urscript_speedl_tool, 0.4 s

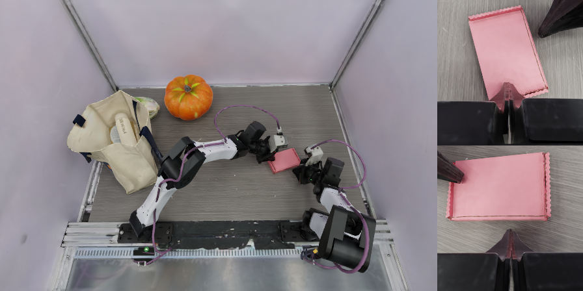R 308 933 415, -35 54 76, 93 15 32, 0. L 217 917 464, 85 53 1, 4 -5 -100, 0. Camera 962, -2 87 50, 100 2 0

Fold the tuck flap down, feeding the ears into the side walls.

speedl(in_tool([0.001, 0.001, 0.000, 0.00, 0.01, 0.00]), a=5) # right
rq_move(255) # right
speedl(in_tool([-0.011, 0.003, 0.002, -0.01, -0.03, -0.02]), a=5) # left
rq_move(255) # left
